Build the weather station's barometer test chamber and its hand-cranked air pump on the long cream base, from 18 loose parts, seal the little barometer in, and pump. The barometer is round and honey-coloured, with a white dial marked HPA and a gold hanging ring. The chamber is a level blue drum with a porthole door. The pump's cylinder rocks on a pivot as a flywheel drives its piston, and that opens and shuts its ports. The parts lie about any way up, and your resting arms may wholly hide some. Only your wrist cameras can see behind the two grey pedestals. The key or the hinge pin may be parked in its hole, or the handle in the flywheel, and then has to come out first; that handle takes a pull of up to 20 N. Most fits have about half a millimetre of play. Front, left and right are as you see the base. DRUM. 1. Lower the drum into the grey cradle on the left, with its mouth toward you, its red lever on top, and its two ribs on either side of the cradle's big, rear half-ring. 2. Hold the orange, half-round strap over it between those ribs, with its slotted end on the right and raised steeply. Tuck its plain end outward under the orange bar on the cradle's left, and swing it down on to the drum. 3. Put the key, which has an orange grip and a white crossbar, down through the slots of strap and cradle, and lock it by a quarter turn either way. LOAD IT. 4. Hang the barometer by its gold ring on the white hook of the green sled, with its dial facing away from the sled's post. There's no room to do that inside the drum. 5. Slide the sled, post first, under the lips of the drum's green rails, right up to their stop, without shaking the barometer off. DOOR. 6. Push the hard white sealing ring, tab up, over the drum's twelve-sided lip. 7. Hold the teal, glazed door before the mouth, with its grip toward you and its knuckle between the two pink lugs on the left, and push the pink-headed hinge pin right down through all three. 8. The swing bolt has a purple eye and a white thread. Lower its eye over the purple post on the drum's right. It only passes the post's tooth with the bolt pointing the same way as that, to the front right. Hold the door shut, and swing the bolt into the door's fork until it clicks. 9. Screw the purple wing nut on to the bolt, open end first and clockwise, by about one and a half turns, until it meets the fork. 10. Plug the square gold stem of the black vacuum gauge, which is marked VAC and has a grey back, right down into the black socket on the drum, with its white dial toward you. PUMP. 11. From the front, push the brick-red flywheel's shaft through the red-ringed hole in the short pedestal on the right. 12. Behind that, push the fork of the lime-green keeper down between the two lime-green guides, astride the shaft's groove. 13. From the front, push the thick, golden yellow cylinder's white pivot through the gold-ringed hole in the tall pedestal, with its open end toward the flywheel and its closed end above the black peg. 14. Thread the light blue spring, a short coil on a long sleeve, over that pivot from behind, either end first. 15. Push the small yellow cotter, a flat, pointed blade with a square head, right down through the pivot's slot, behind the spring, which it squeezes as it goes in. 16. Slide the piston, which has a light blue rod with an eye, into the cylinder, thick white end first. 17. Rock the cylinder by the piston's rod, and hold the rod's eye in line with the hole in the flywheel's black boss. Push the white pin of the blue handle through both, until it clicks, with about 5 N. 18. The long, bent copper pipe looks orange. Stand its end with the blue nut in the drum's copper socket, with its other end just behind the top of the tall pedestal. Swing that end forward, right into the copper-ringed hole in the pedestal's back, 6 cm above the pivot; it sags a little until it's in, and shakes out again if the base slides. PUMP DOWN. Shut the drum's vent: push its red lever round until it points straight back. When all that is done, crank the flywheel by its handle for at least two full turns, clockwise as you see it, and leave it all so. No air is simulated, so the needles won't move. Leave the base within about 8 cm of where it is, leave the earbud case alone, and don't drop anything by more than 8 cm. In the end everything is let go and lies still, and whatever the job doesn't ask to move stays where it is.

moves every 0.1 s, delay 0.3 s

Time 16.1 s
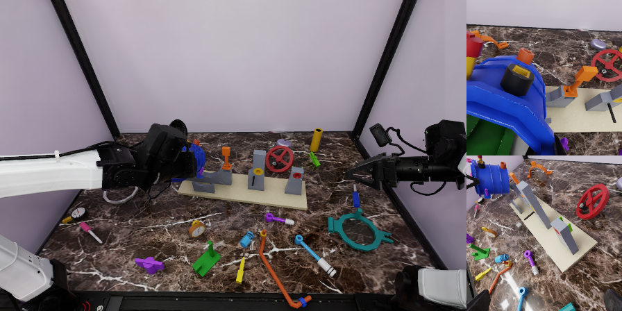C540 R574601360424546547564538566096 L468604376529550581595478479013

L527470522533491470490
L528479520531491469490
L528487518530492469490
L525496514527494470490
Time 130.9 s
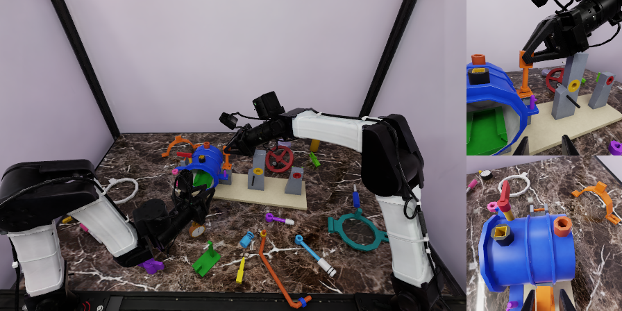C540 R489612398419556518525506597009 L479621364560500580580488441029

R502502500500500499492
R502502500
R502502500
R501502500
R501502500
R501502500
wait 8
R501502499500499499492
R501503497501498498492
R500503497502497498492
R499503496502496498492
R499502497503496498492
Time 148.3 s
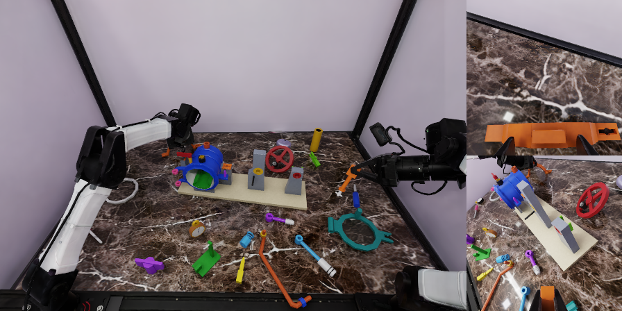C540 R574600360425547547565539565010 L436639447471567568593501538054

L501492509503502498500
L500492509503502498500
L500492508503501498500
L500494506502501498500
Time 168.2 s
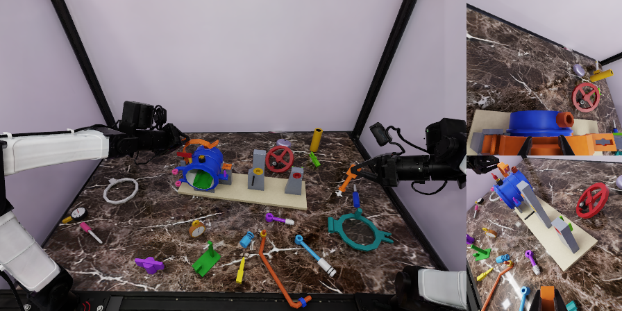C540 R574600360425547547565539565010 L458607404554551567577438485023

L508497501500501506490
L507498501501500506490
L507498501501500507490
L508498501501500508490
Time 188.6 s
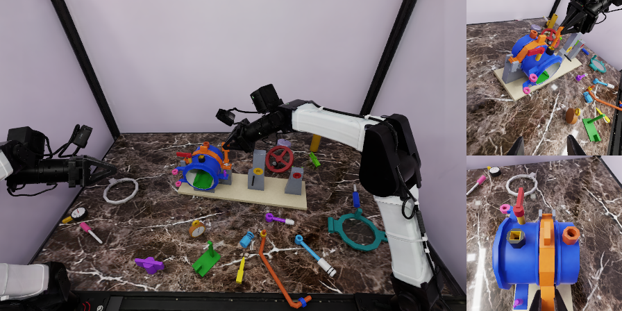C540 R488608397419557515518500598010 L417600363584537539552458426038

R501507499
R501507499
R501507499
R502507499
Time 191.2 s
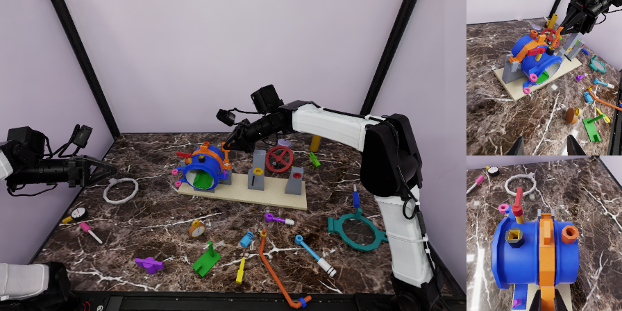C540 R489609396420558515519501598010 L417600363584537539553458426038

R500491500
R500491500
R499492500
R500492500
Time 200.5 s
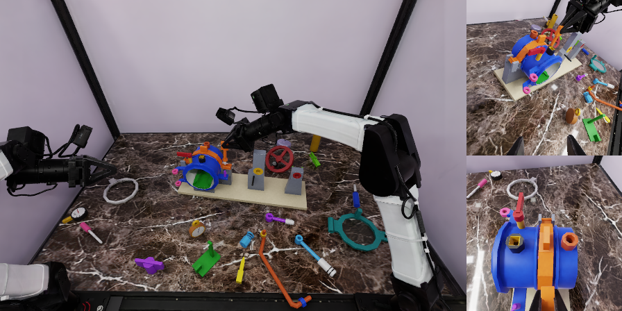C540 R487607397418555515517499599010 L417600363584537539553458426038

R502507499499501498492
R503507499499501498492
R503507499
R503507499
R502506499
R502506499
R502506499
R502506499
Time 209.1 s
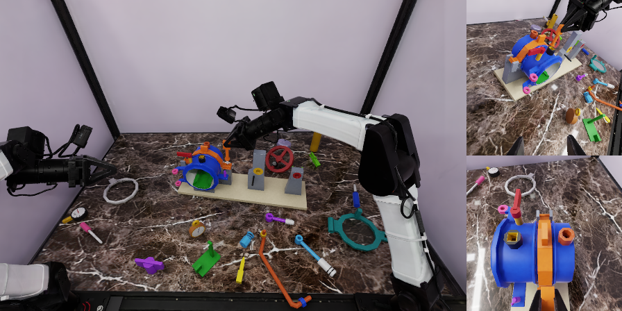C540 R489607397420558515519500598010 L417600363584537539553458426038

R499501496
R499501497
R500501498
R500501498
R500501498
R500501498
R500501498
R500501498
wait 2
R499498499
R499498499
R499498499
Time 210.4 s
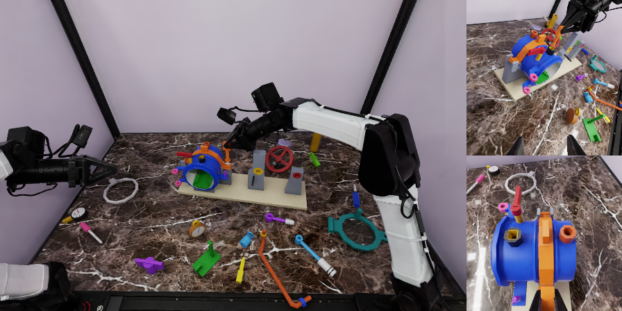C540 R489607397420558515519501598010 L417600363584537539553458426038

R500498499
R500498500
R500499500
R500500501
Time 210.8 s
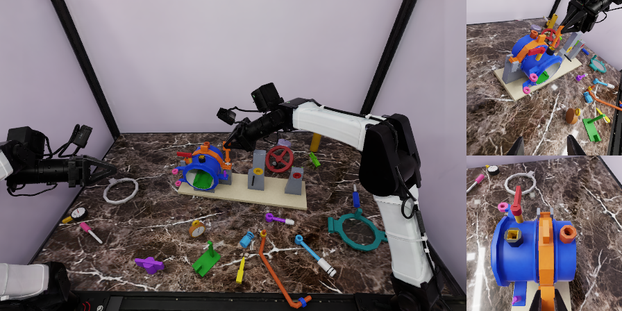C540 R489607397420558515519501598010 L417600363584537539553458426038

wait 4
R500501501
R500503501
R500503500
hold
hold
hold
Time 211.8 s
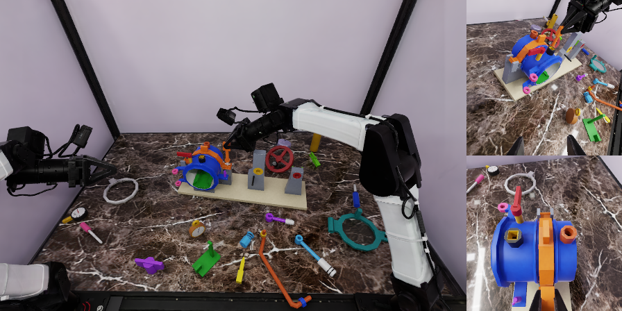C540 R489608397420558516519500598010 L417600363584537539553458426038

R501503501
R503504502
R503503502
R502503502
R502503502
R502503502
R502503502
R502503502
R502503502
R501503501
R501503500
R500503499
R500503499
R500503499
R500503499
R500503499
R500503499
R500503500
R500503500
R498503499
R496503498
R495503497
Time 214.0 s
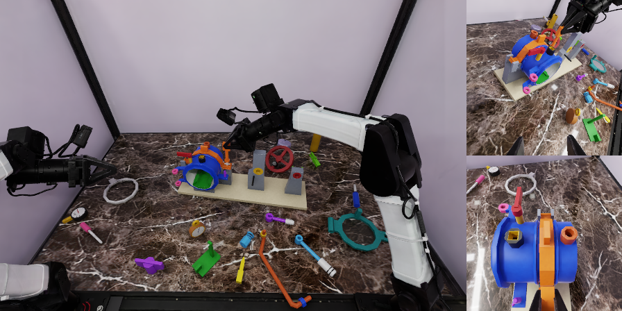C540 R489608397420557515518500598010 L417600363584537539553458426038

R496504497
R497506499
R497507499
R497507498
R497506497
R498505500
R499503502
R500502502
R500502503
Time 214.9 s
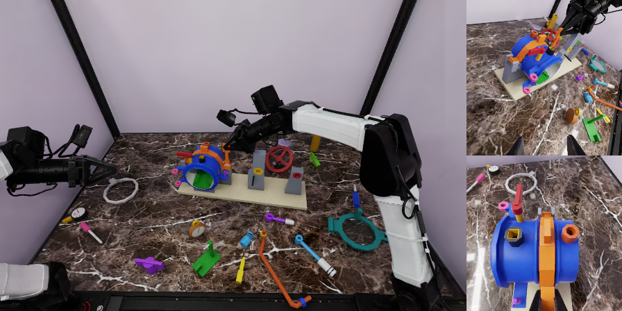C540 R489609397419557515518500598010 L417600363584537539553458426038

R500502501
R499502498
R498502498
R498502499
R498502499
R498502499
R498502499
R498502499
R498502499
R498502499
R498502499
R498502499
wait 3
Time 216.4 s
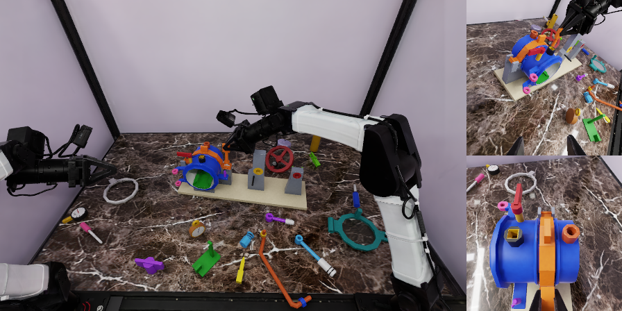C540 R488609397420558516519500598010 L417600363584537539553458426038

hold
hold
R500500502
R501500505
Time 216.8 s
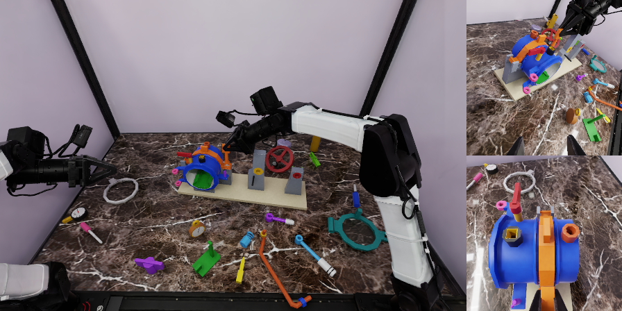C540 R488610397420558516520500598010 L417600363584537539553458426038

R501501505
R501503505
R501504505
R501505505
R501506504
R502508503
R502510503499500499492
R503511503
R503510503
R503512503
R503511503
R503509503
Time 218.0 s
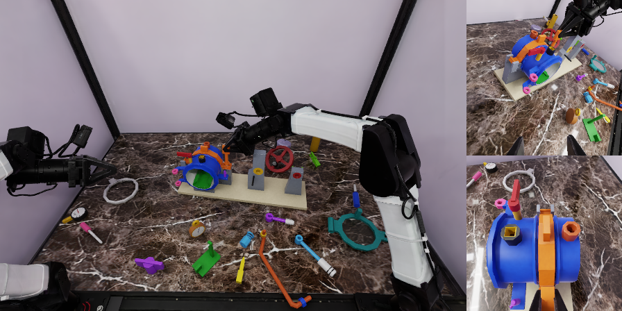C540 R488611397420558516520500598010 L417600363584537539553458426038

R503508503
R503508503
R503507502
R503506502
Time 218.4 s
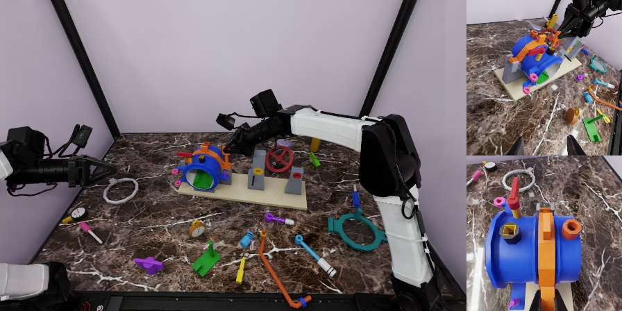C540 R488612397420558516520500598010 L417600363584537539553458426038

R502506502
R501506501
R501506500
R500505499
R501506500
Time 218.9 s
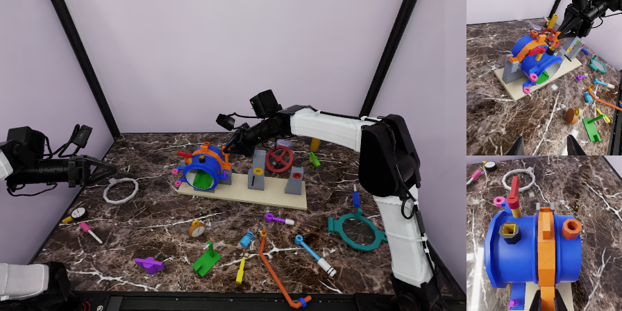C540 R488612397420558516519500598010 L417600363584537539553458426038

R501505500
R501505500
R501505500
R501505500
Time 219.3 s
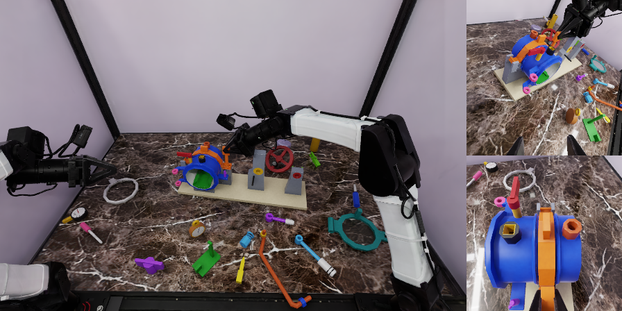C540 R488612397420557515519501598010 L417600363584537539553458426038

R501505501
R501505500
R501505500
R500503503500507498492
R499501506502514499492
R501499509503521499492
R501498512504526499492
R502498512504529498492
R503498512503529499492
R504497511503529499492
R505497511502529500492
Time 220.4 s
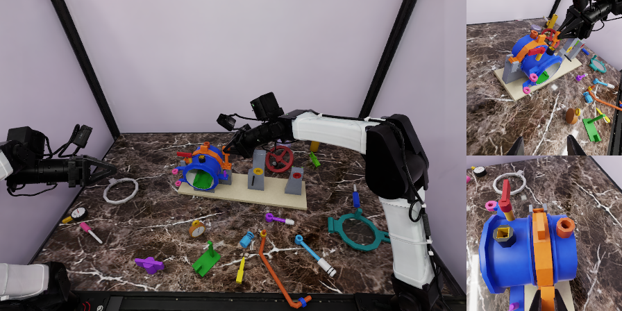C540 R489612397424557530536500593010 L417600363584537539553458426038

R506498510502529500492
R507498510502529500492
R508498509502529500492
R509498509501529500492
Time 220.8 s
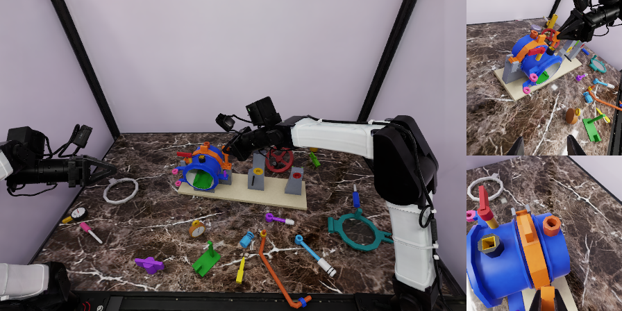C540 R488612397431558544553499585010 L417600363584537539553458426038

R510499508501528500492
R511500507501528500492
R511500507501528500492
R512501506500528500492
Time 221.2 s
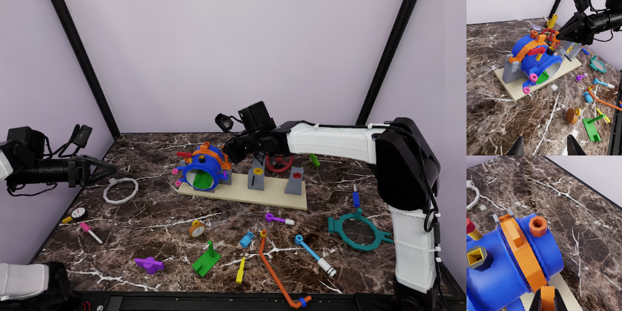C540 R488612397443558558569497572010 L417600363584537539553458426038

R513501506500528500492
R513501505499528499492
R513502504498527499492
R513502503498527499492
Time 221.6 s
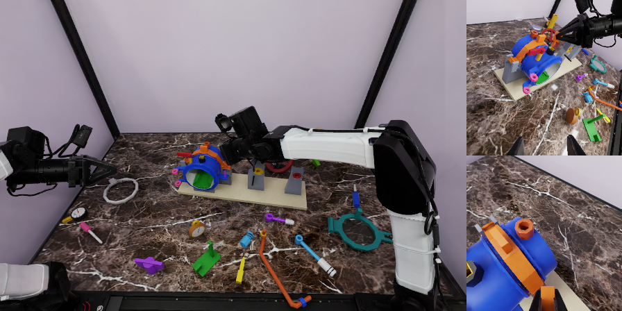C540 R489612397456557569583497556010 L417600363584537539553458426038

R514502502498526499492
R514502502499525499492
R514503501499524498492
R515503500499524498492
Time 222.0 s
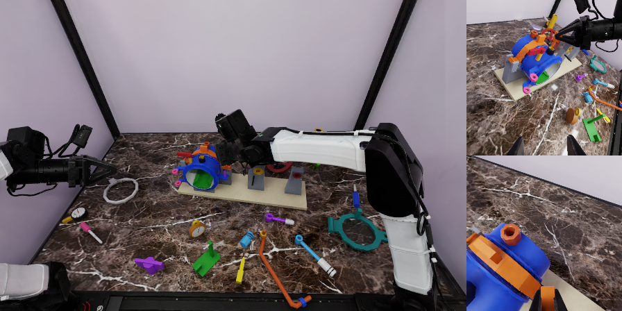C540 R489612398471557577593497537010 L417600363584537539553458426038

R513503499498523498492
R513503498498522499492
R512502498498520499492
R512502497498518500492
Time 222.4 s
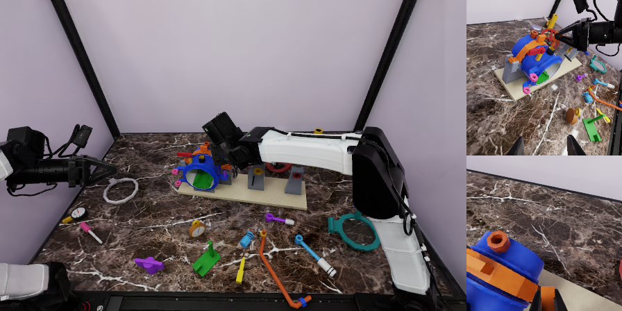C540 R489612398487557581598496519010 L417600363584537539553458426038

R510501498498516501492
R507501498498515502492
R505500498499516503492
R502499499499517505492
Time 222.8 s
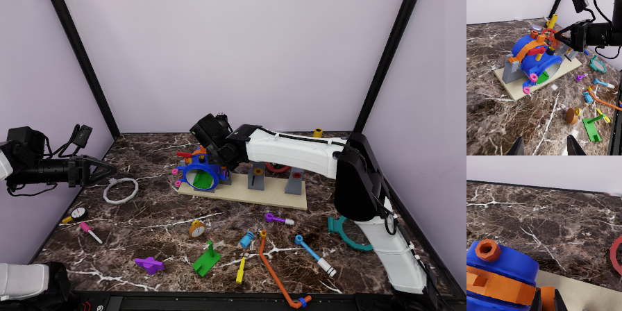C540 R489612398499557582600496503010 L417600363584537539553458426038

R503499499500514505492
R504499499500510505492
R503499498500506506492
R501498498499503505492
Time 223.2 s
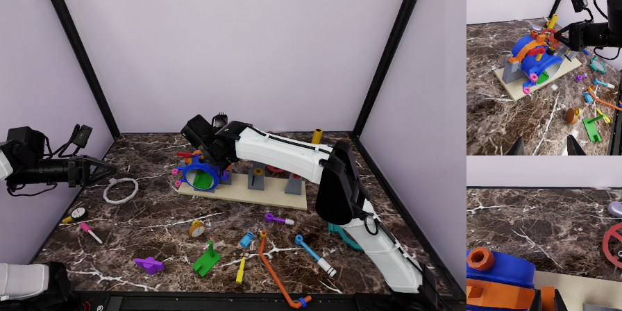C540 R489612398511557582599495490010 L417600363584537539553458426038

R500499498498502504492
R500499498498501504492
R500498498498501503492
R500498499
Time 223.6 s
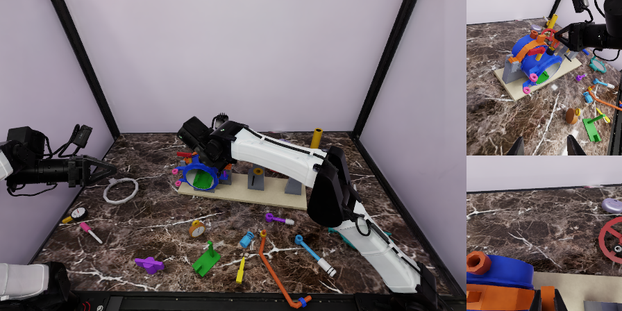C540 R490612397513556582599498486010 L417600363584537539553458426038

R500498499
R499498499
R499498498
R499498499
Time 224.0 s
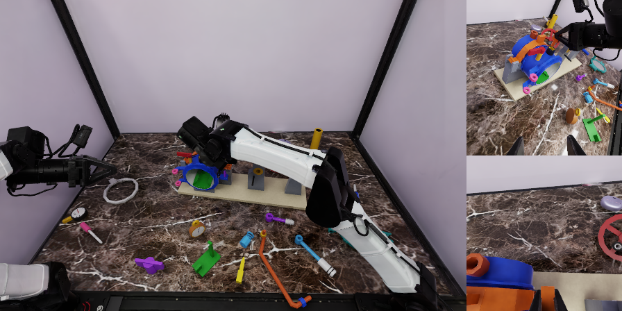C540 R490612398513557581599499484010 L417600363584537539553458426038

R499498499
R500498500
R500498500
R501498500
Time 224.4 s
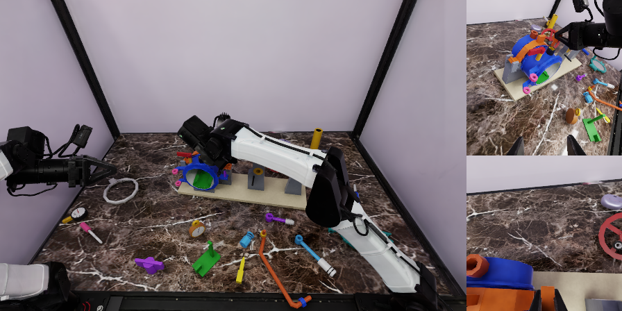C540 R490612398513558581599500484010 L417600363584537539553458426038

R501498500
R501498500501500499516
R501498500501500499516
R501498500501500499514
R500493502503501501500
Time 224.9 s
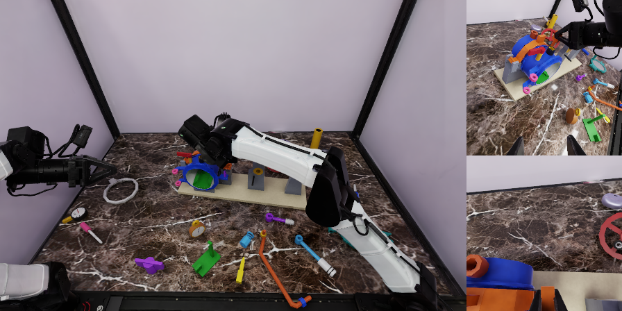C540 R490612398513558581599500484010 L417600363584537539553458426038

R500490504505501502500
R499490504505501502500
R499486500505501502500
R498475496506501504500
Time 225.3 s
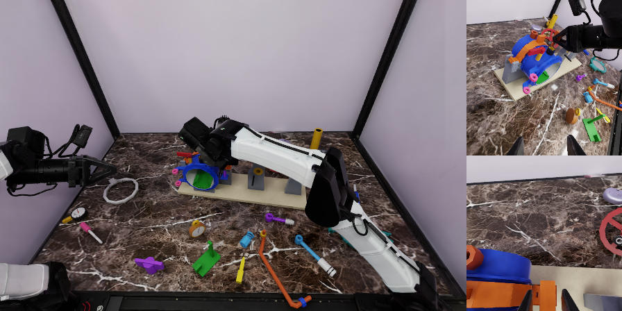C540 R491615397513561578599498486024 L417600363584537539553458426038

R498472492505501504500
R497470487505501504500
R498468485504501504500
R499465484504502504500
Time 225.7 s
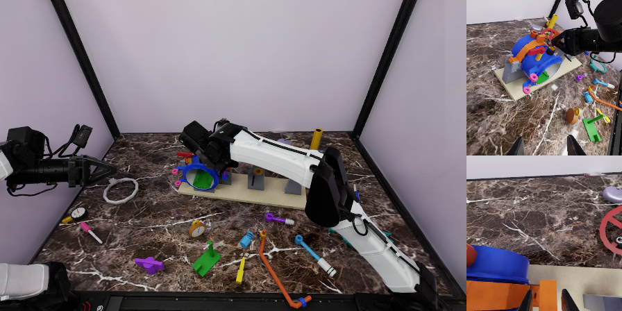C540 R491617396514560579599496486024 L417600363584537539553458426038

R500463485504502505500
R502466486504503505500
R504478489503503502500
R505481492503502502500
